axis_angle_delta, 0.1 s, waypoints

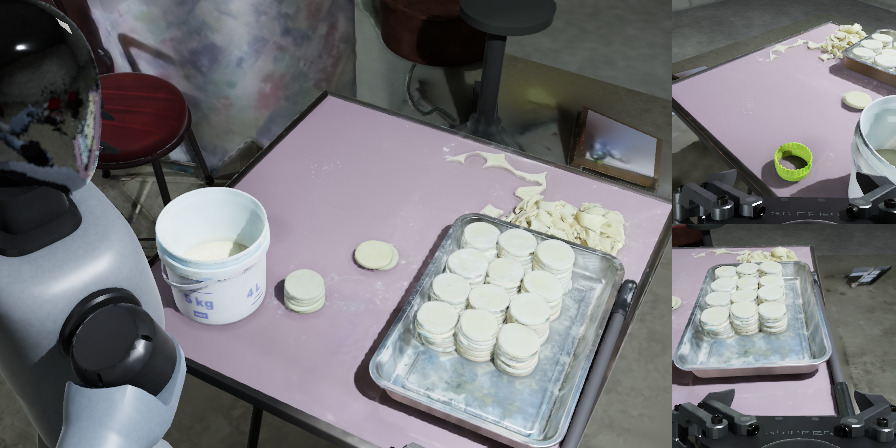R 298 -456 247, 75 30 -58, 36 -93 -2, 103. L 302 441 248, 75 -33 -57, -40 -92 0, 103. Camera -224 -858 1243, 46 58 -67, 78 -63 0

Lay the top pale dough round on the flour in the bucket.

right position: 0.9 0.2 0.0
